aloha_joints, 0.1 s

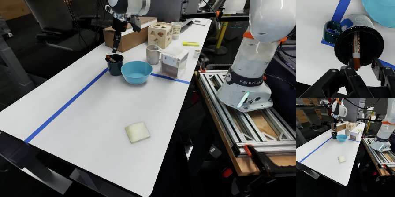R joints -35 23 4 -122 22 160 -53, 551 -320 146, 30 -1 -95, -2 100 -1, 36. Camera 404 509 535, -3 -73 -68, -100 4 1
[-0.609, 0.393, 0.073, -2.135, 0.388, 2.787, -0.919, 0.41]

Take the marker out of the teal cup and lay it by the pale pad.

[-0.628, 0.408, 0.086, -2.113, 0.390, 2.768, -0.927, 0.42]
